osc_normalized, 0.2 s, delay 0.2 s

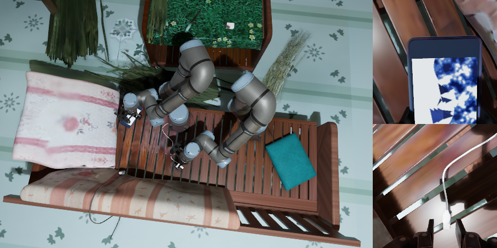R -282 195 72, -14 20 -97, 80 -56 -23, 30. L -6 554 55, -2 17 -99, 40 91 15, 79. Camera -464 137 1750, 25 3 -97, 12 -99 0

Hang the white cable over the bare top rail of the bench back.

[0.000, 0.000, 0.000, 0.000, 0.000, 0.000, 0.31, -0.229, 0.027, 0.142, 0.019, 0.256, -0.140, 0.12]
